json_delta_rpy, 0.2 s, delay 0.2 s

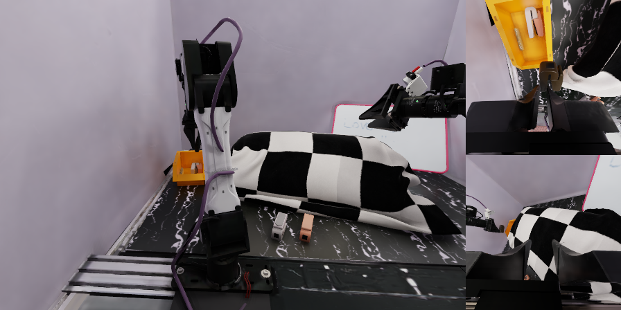R 368 -110 258, 85 49 -21, 33 -79 -53, 49. L 367 436 165, 25 3 -97, 6 -100 -2, 13. Camera -330 279 406, 93 5 -37, 5 -100 1

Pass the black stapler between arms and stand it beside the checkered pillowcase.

{"right": {"position": {"x": -5.1, "y": 9.8, "z": -1.2}, "rotation": {"roll": 1.7, "pitch": -0.7, "yaw": 0.6}}, "left": {"position": {"x": -5.4, "y": -21.8, "z": 10.6}, "rotation": {"roll": -0.5, "pitch": -2.2, "yaw": -2.9}, "grip": 0.00}}
